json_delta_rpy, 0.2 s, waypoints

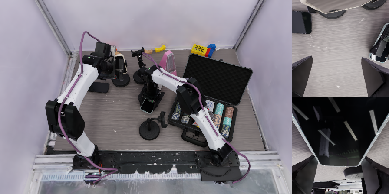R 307 30 16, -15 8 -99, -46 -89 0, 75. L 384 203 197, 51 -12 -85, -10 -99 8, 86. Camera -175 18 965, 50 2 -87, -1 -100 -3

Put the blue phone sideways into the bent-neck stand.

{"right": {"position": {"x": -0.4, "y": -1.4, "z": 43.8}, "rotation": {"roll": -0.1, "pitch": 0.1, "yaw": 0.0}, "grip": 0.39}, "left": {"position": {"x": -0.1, "y": -0.3, "z": 0.2}, "grip": 1.00}}
